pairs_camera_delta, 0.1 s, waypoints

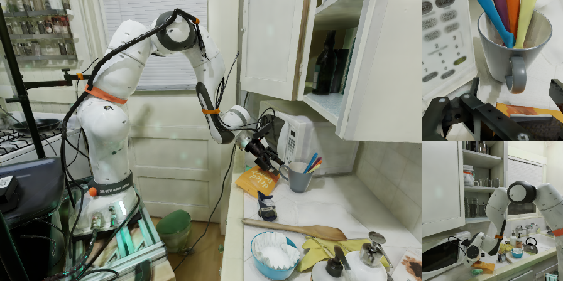R 291 121 883, 73 65 -21, -51 33 -79, 85. Camera 512, -1 -93 -37

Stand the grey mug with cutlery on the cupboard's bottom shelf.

position x=+12 y=+0 z=-11 rotation rx=+0.2 ry=-0.1 rz=+0.1 grip=-41
